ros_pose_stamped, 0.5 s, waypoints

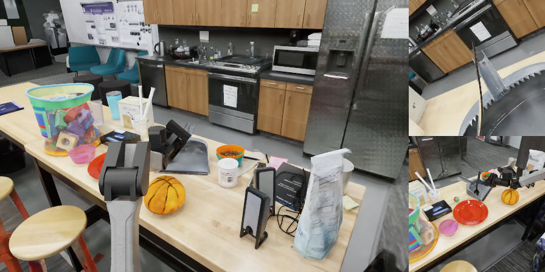R 550 259 119, 96 26 -12, 13 -78 -61, 44. Camera -201 -324 612, 79 44 -44, 47 -88 -3
pose: {position: {x: 0.5503, y: 0.2594, z: 0.1190}, orientation: {x: -0.735, y: 0.147, z: -0.593, w: 0.296}}
gripper: {position: 0.0436}

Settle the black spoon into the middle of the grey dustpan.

pose: {position: {x: 0.5892, y: 0.2564, z: 0.1219}, orientation: {x: -0.734, y: 0.158, z: -0.587, w: 0.304}}
gripper: {position: 0.0433}
